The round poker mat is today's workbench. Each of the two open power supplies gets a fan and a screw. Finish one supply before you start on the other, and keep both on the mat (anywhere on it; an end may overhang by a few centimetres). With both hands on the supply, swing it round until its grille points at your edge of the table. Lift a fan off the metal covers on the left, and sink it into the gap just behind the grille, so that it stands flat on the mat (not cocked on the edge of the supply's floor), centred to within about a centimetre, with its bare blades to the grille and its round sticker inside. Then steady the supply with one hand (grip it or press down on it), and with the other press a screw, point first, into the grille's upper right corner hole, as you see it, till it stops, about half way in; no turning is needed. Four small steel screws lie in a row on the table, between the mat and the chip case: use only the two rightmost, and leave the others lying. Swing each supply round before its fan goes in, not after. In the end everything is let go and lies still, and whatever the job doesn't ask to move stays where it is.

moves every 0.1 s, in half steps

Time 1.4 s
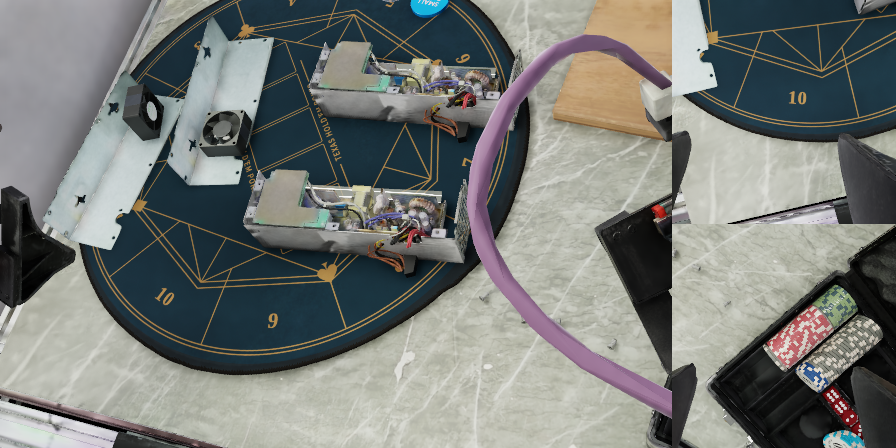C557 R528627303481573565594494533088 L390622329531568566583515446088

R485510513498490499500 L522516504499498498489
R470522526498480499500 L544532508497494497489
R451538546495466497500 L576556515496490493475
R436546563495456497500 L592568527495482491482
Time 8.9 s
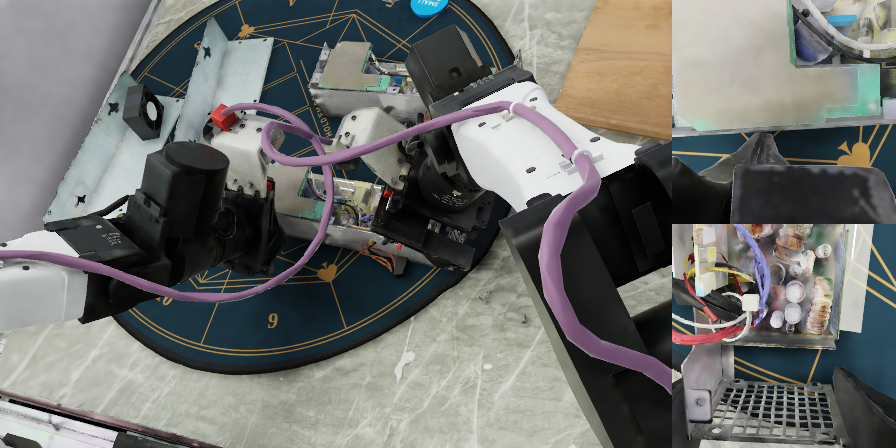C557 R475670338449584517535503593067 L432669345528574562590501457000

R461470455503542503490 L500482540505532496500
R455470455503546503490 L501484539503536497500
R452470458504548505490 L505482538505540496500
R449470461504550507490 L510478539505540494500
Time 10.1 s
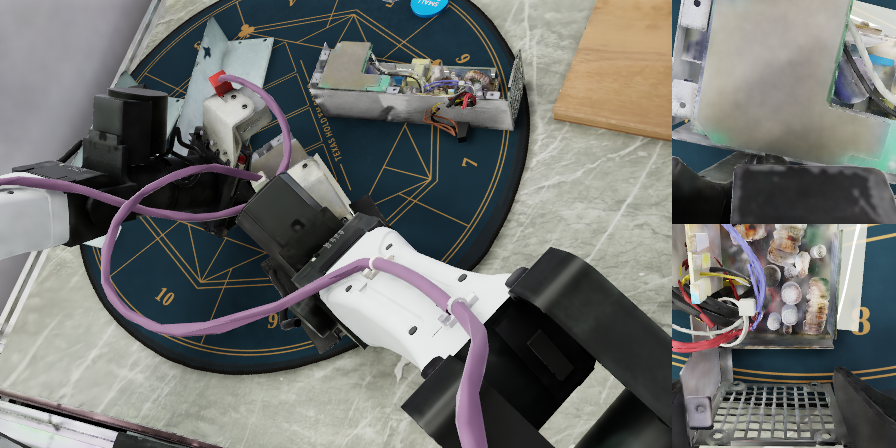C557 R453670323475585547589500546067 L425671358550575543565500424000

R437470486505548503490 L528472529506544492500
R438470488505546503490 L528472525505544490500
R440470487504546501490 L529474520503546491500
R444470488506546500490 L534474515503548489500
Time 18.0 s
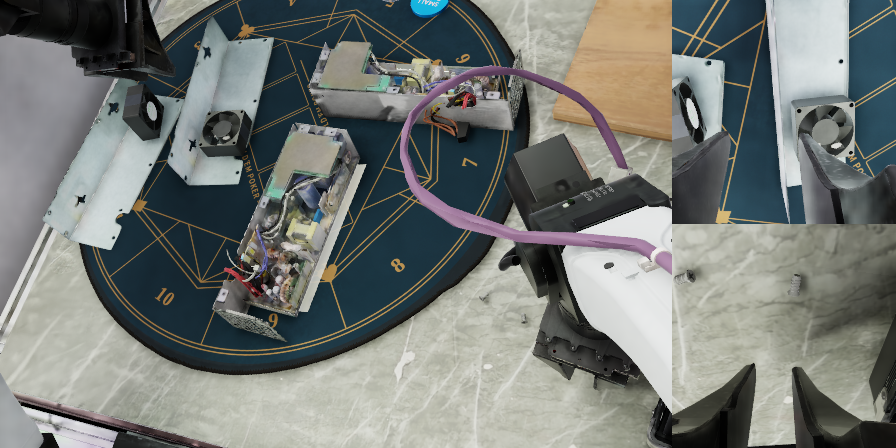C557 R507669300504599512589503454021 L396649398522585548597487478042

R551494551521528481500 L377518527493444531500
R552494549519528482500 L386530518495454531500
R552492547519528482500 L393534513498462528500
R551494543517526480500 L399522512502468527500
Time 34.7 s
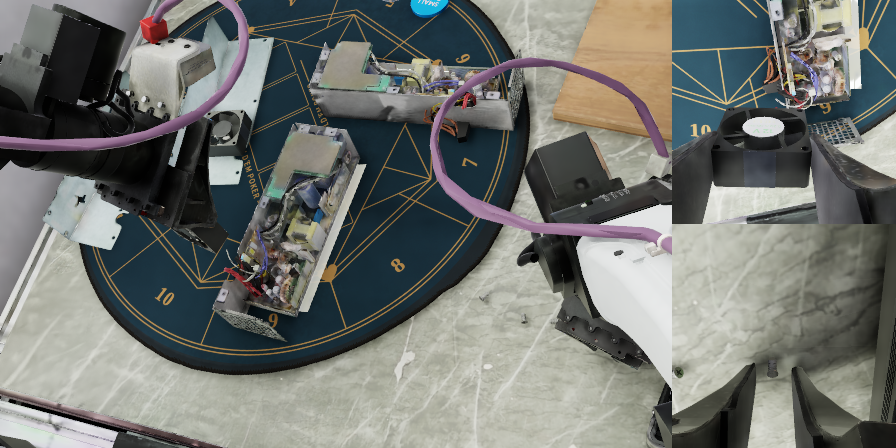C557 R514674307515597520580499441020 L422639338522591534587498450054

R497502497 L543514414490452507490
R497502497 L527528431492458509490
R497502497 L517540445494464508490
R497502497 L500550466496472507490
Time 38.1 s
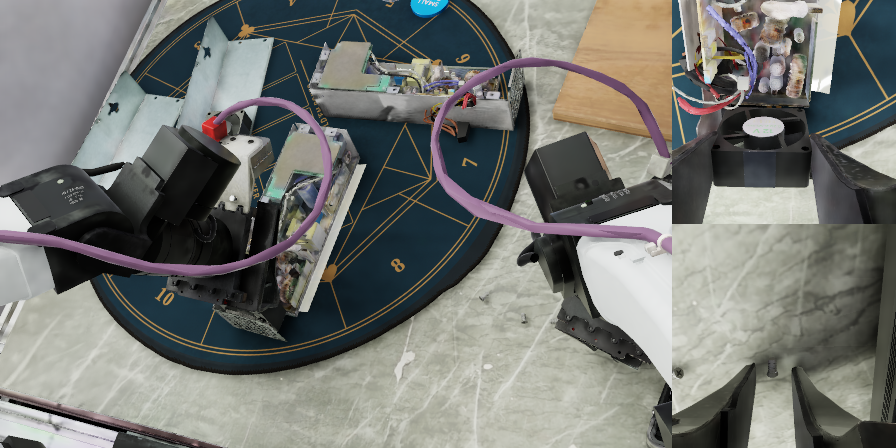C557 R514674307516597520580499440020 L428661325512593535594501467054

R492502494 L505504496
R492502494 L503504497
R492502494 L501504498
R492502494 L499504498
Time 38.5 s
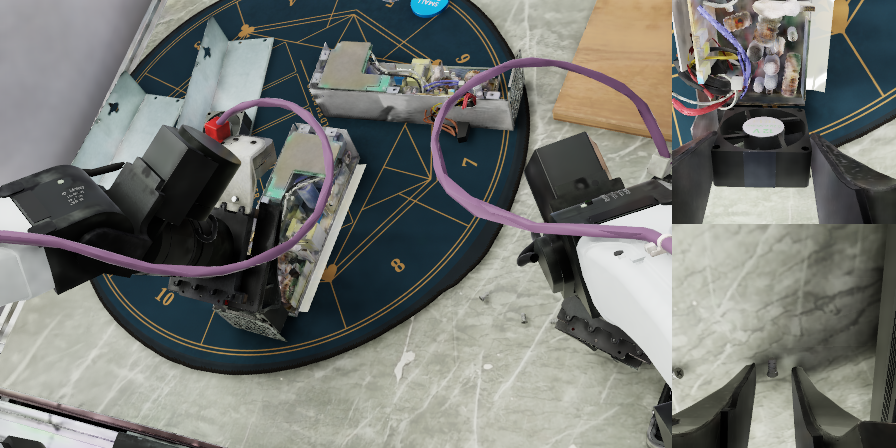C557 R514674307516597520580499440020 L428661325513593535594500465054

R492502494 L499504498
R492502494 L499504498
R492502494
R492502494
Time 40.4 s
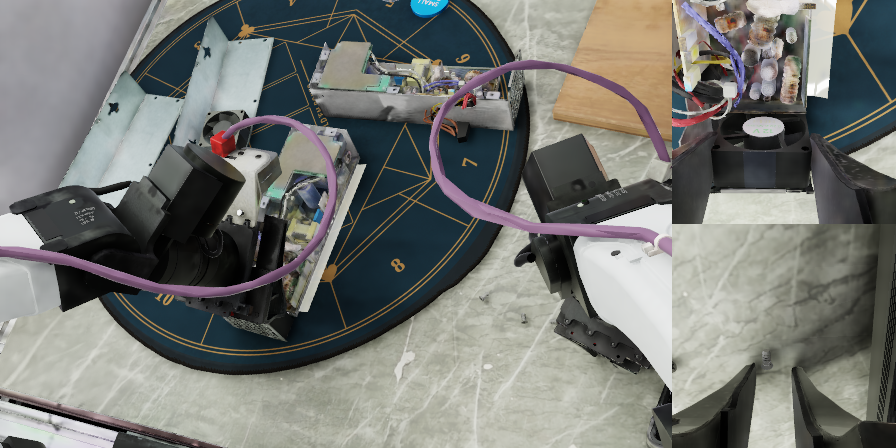C557 R513674305516597518579498439020 L428665324514592536593500464054

R494504506 L498504501
R493504504 L498504501
R495502504 L498504501
R495502504 L498504501
R495502504 L498504501
R495502504 L498504501
R493502504 L498504501
R495502504 L498504501
R495502504 L498504501
R495502504 L498504501
R495502504 L498504501
R495502504 L498504501
R495502504 L498504501
R495502504 L498504501
R495488506 L498504501501498502514
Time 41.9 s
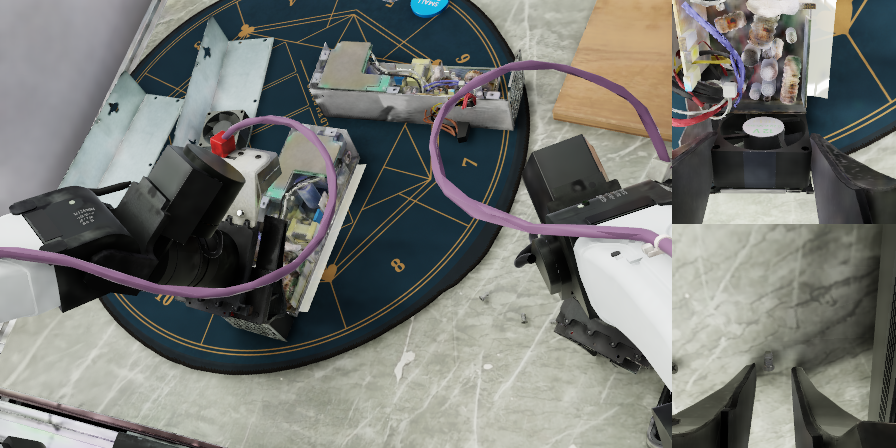C557 R513674306516597518579498439020 L428665324514592536593500464055

R496474507 L498504499
R496476507
R496476507 L494500502501498502492
R498482507 L493486504501498502490
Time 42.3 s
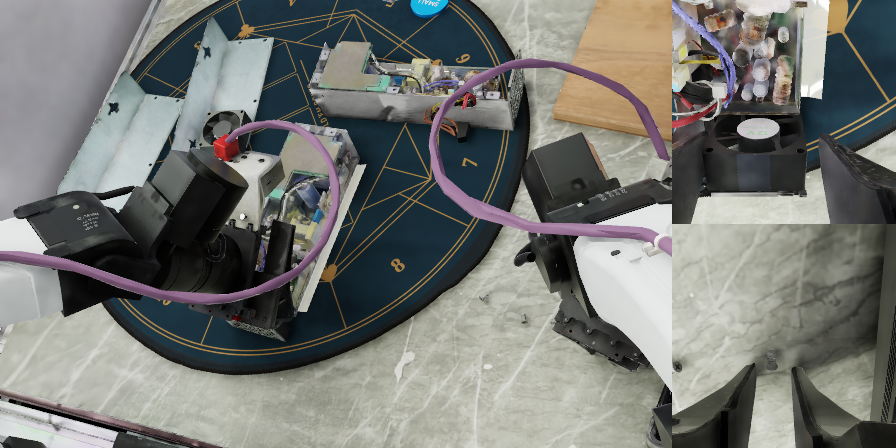C557 R513674306515597518579499439020 L429665324515592537593500463065

R497486505 L495474504501498502492
R499490504 L497452503
R499494504 L501430504
R499496504 L508414520
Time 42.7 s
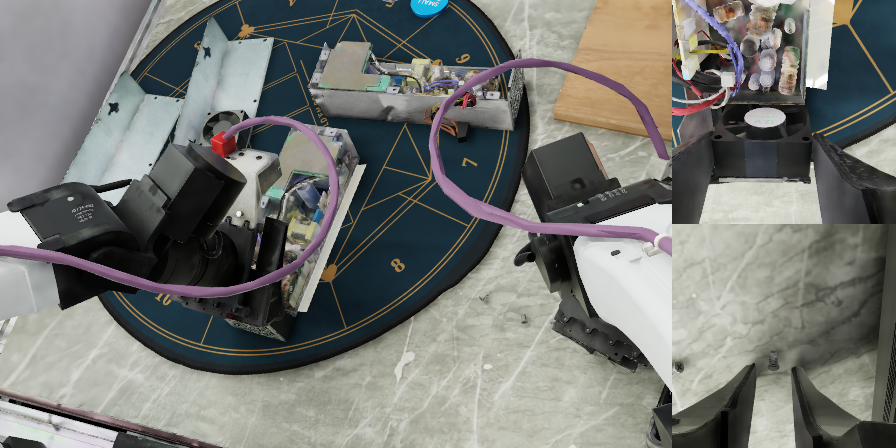C557 R513674306515597519579499439020 L428662323513593535593501463058

R499500504 L512408534505498496500
R500502500 L519428563505498496508
R501506498 L525454589506500498508
R501504496 L531480610502502499514
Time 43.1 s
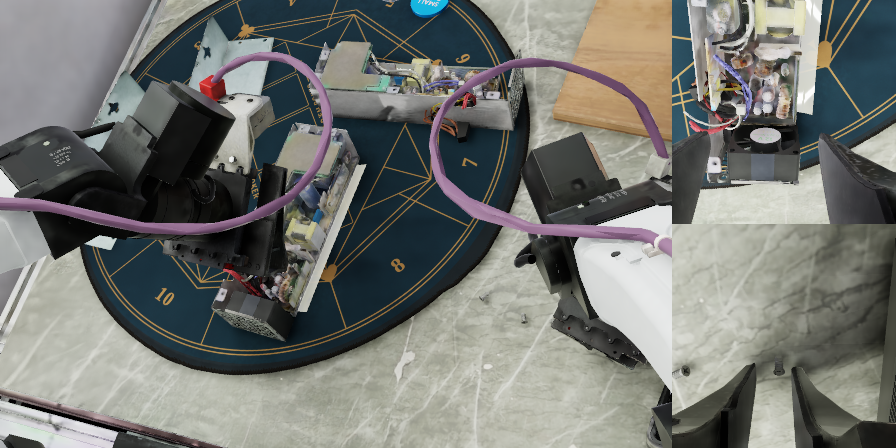C557 R513674307515597520579500439020 L432654333513591539594501466066

R501504496 L538488620502504499508
R501502496 L545480622506506494512
R501502496 L550472623508506491506
R501502496 L548470609510508491509
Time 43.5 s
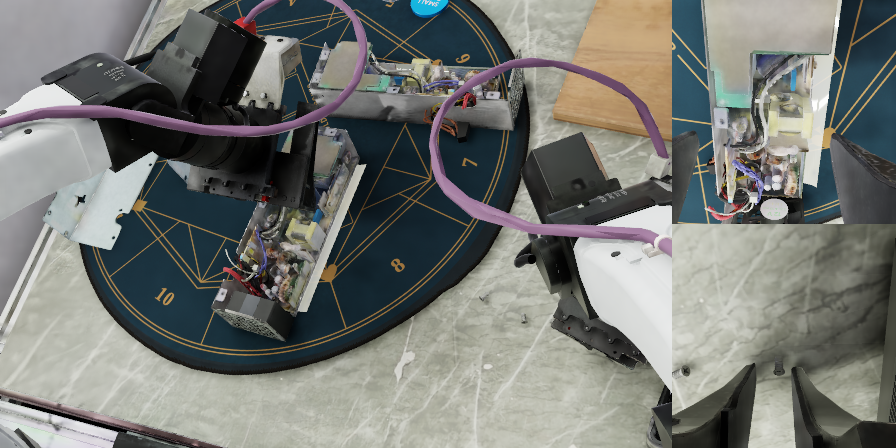C557 R513674307515597520579500439020 L437655352512591539594503466079

R501502496 L545472601508506491505
R501502496 L536478583506506494507
R501504496 L530480572505506494500
R501502496 L519492549503506495500
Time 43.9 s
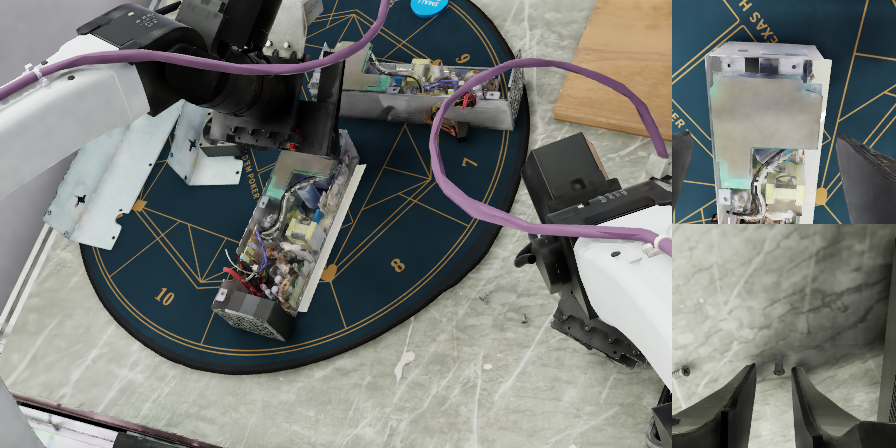C557 R513674307515597520579500439020 L442655365513590542594503466086

R501502496 L514502531501506496500
R501502496 L507498517501504496500
R501502496 L510490514502504493500
R501502496 L510482514504504493500
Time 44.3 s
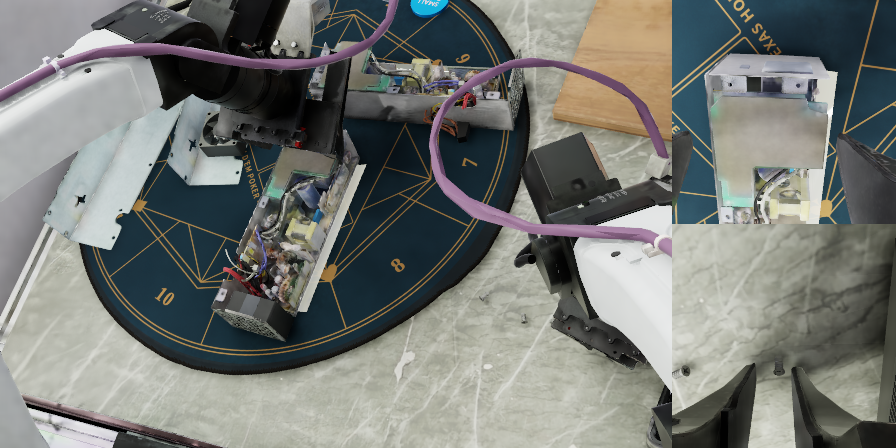C557 R513674307515597520579500439020 L442658366512590541594504465086

R501504496 L510480514504502493500
R501502496 L510480514504502493500
R501502496 L510480514504502493500
R501504496 L510480514504502493500
R501502496 L510482512504502493500
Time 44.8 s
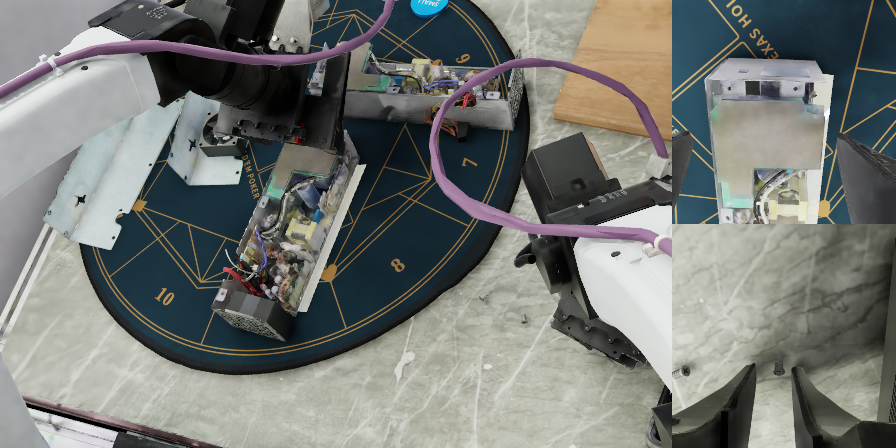C557 R513674307515597520579500439020 L443656367514590541593502464086

R501502496 L507488508503502495500
R501502496 L503494503
R501502496 L502496501
R501502496
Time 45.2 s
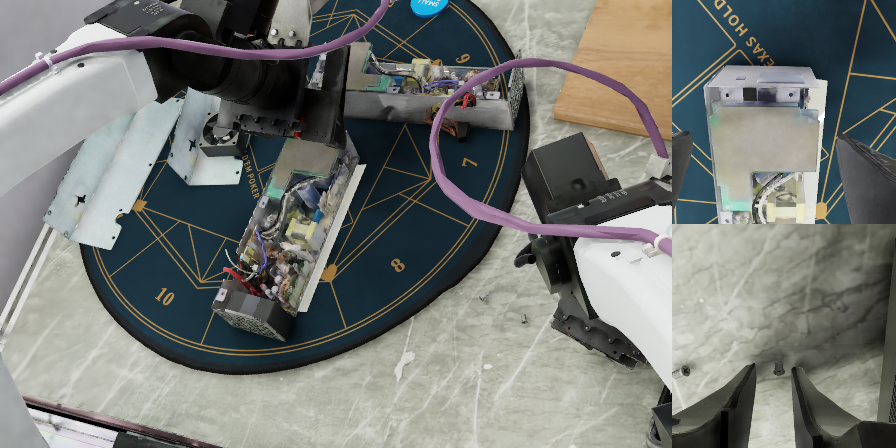C557 R513674307515597520579500439020 L444655368516589542593500464086

R501504496
R501502496
R501502496
R502488493 L496512499
R502474493 L492522500
R502476493 L492540500
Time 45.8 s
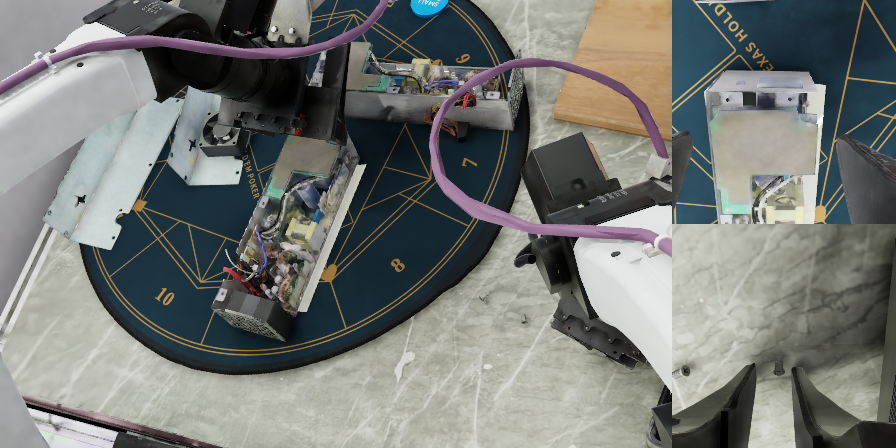C557 R513674307515597520579500439020 L444655369517589543593500464086

R502476493 L491558497
R501480498 L491564492
R501484502 L496560493
R499488502 L496548495
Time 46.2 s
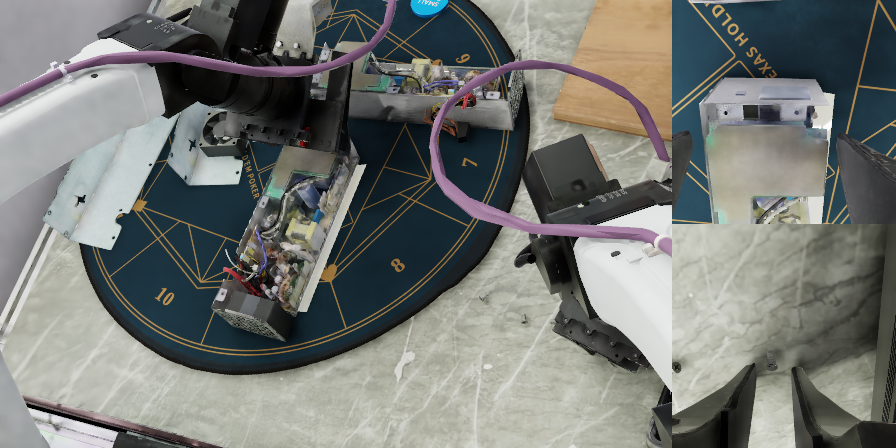C557 R513674306515597518579499439020 L443661369517589543593500464086

R499492502 L496538493
R501494502 L495528491
R501498502 L493526490
R500500500 L492526488
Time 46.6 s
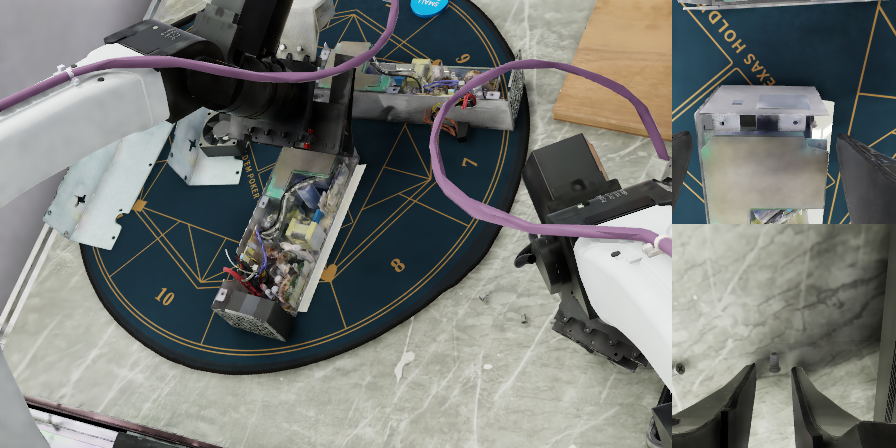C557 R513674306515597519579500439020 L444663369517588544593500464086

R501502498 L492524488
R501502498 L496516493
L499508496
hold
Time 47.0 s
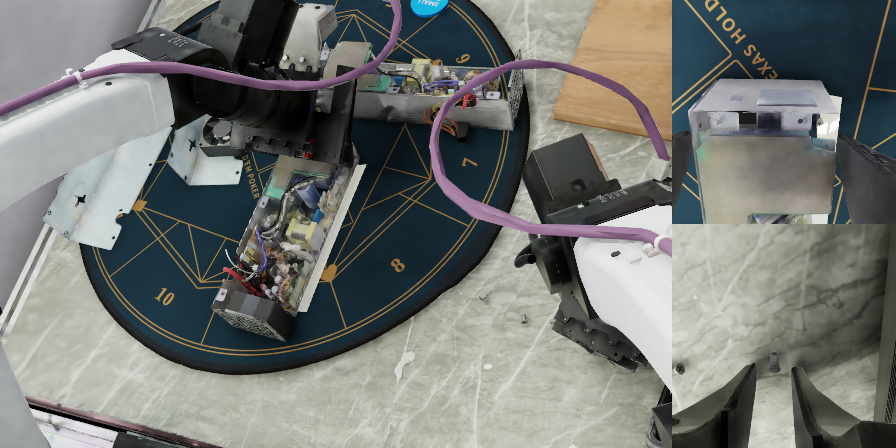C557 R513674306515597519579500439020 L443665368516589542593501464086

hold
hold
R499502498500500500480
R499502498500500500480
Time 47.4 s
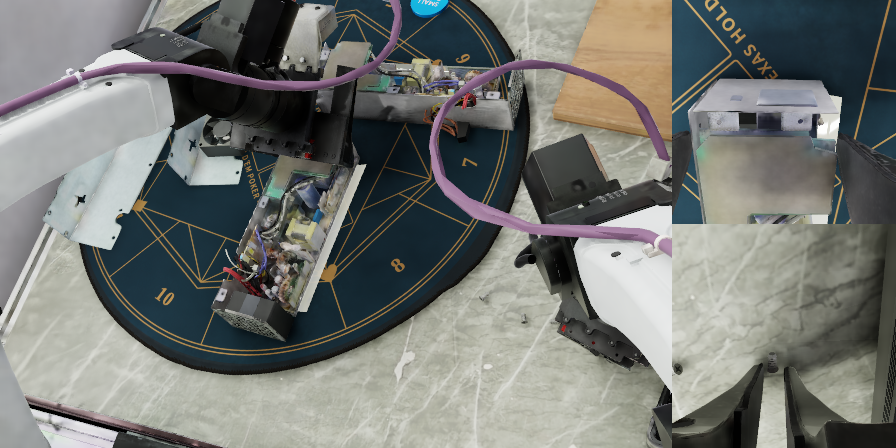C557 R513674306516597519579499439008 L443665368516589542593501464086

R500502500501500502489
R496502501
R496502501
R496502501
R496502501
R496502501
R496486501
R496470501
R496440501
R496408501
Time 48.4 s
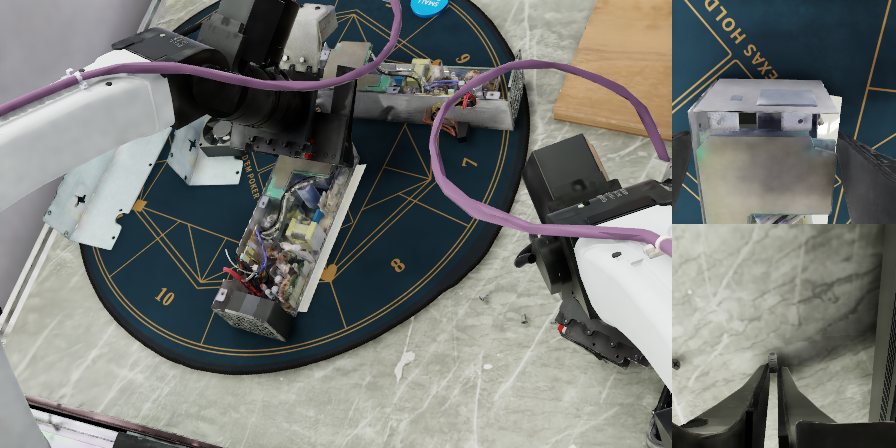C557 R513674305515597518580499439005 L443665368516589542593501464086

R499410504
R502432499
R506464486
R507480483493502498496
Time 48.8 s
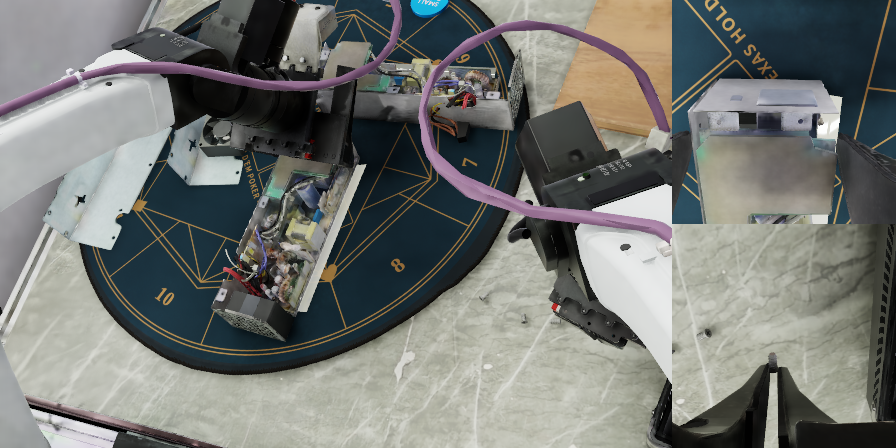C557 R512665307514597520580501439005 L443665368516589542593501464086

R505480490
R505480494
R504480499
R502484501
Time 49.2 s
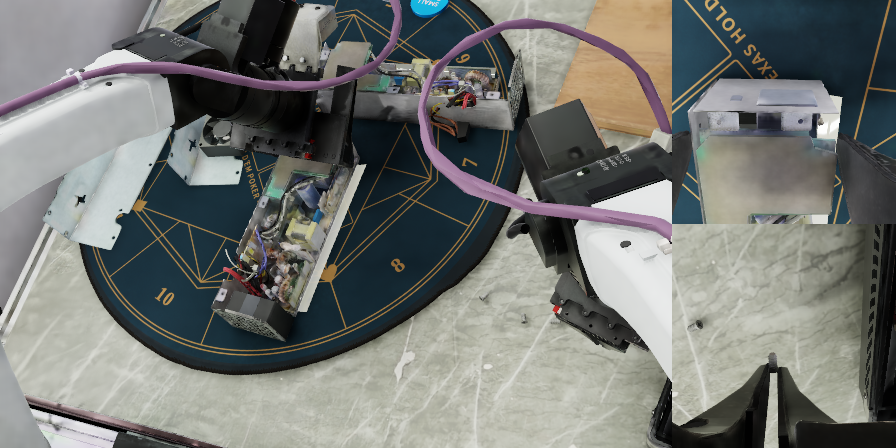C557 R513664306514597518579500439005 L443665368516589542593501464086

R502488501
R502494501
hold
hold
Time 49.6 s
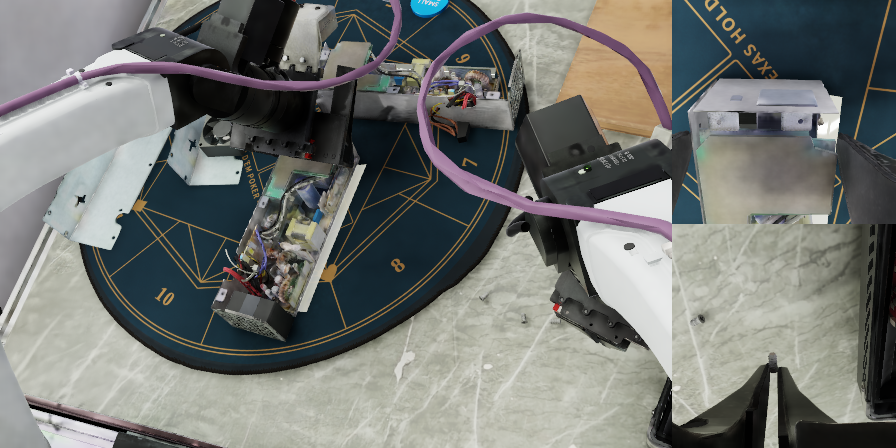C557 R513662306514597519579500439005 L443665368516589542593501464086

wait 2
R482500501504498501496
R460500500506496505496
R430500498511496509496
R407500497514494512496
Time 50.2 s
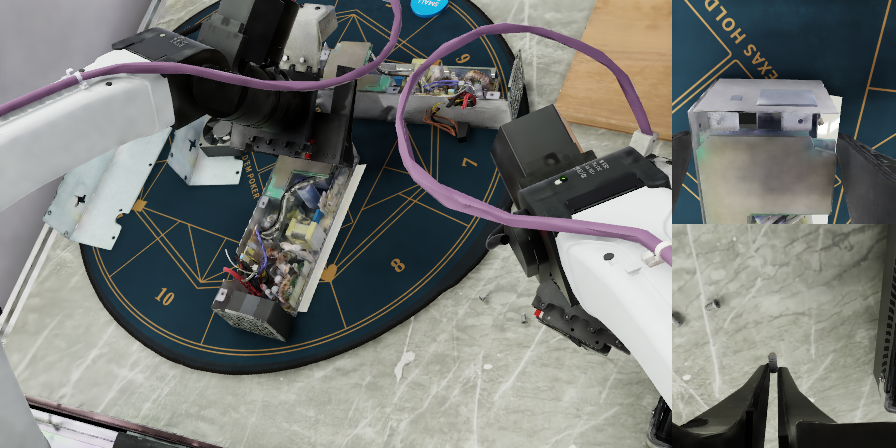C557 R507662305512597521581502441005 L443665368516589542593501464086

R384500497520494517496
R369502496521496521496
R360504494522496523496
R358506495522498525496
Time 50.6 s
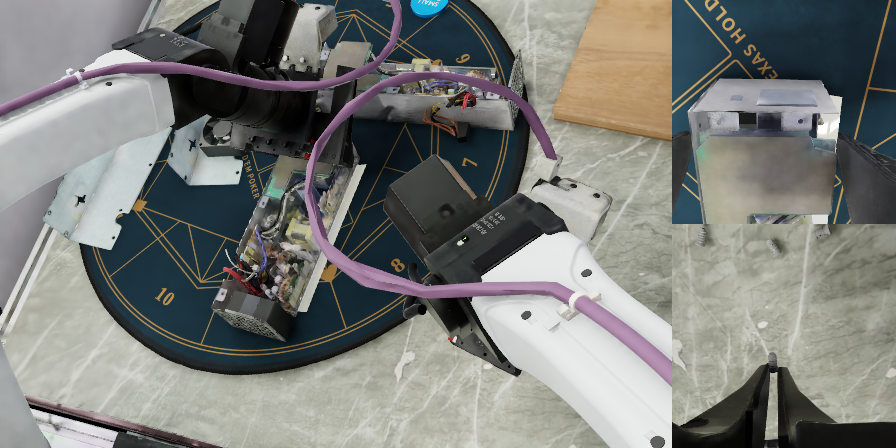C557 R490661304504595529584513447005 L443665368516589542593501464086

R359508497522498525496
R358510501522500523496
R357512504522500523496
R352510509523500522496
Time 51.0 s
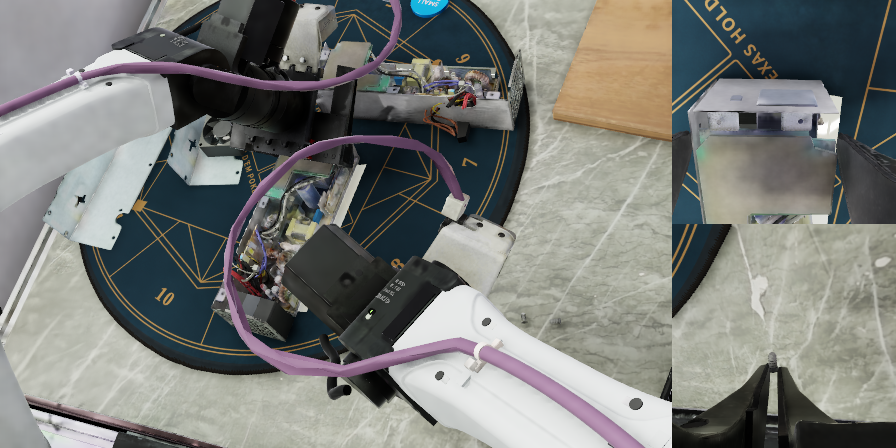C557 R466661301490592538584529453005 L443665368516589542593501464086

R350502514526500524496
R350500514526500525496
R358500514526500524496
R366500513524500524496
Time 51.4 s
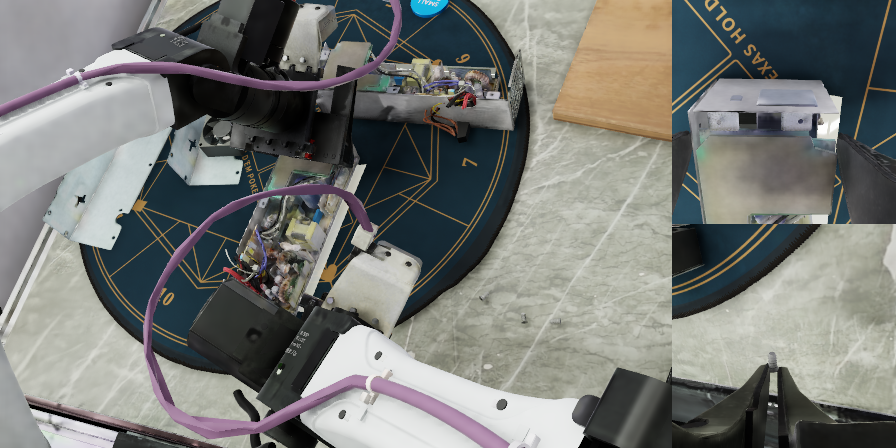C557 R444661300479586546582542460005 L443665368516589542593501464086

R379500514523500520496
R390500515520498519496
R420506533517500514496
R448512549514500511496
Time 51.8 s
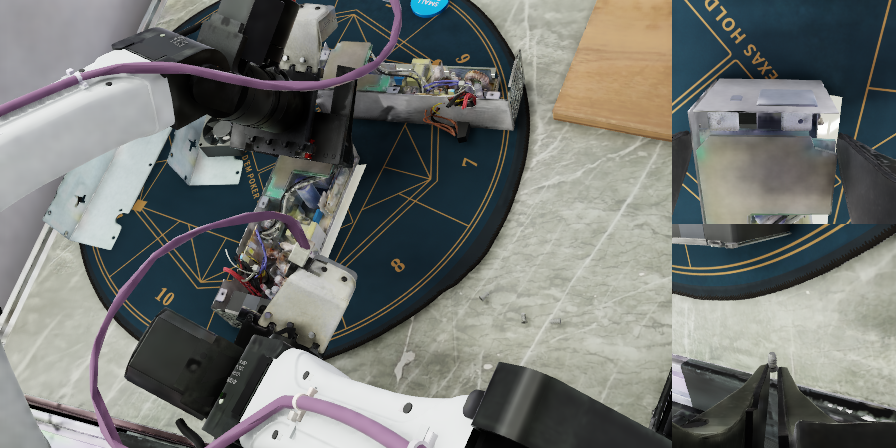C557 R429661301471581552578551465005 L443665368516589542593501464086

R473516556511502507496
R487516554509502503496
R492514542507500502496
R489510524506496500496
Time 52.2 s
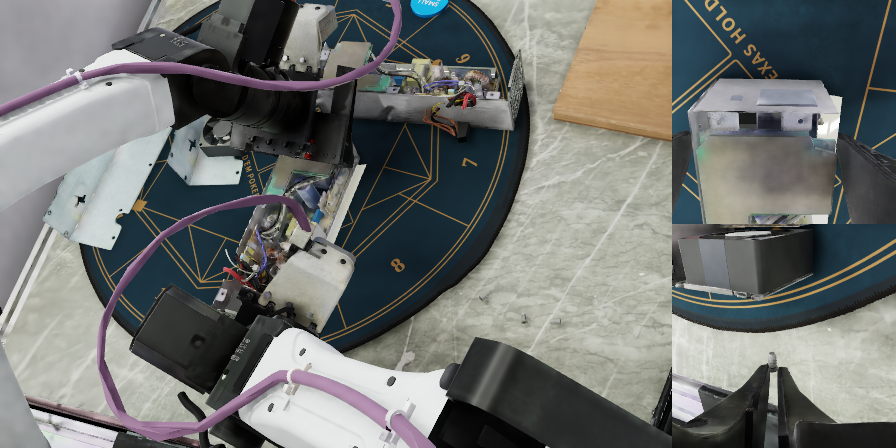C557 R428661307471579554576554463005 L443665368516589542593501464086

R487510512504494501496
R488512508504494499496
R490512507
R489514505
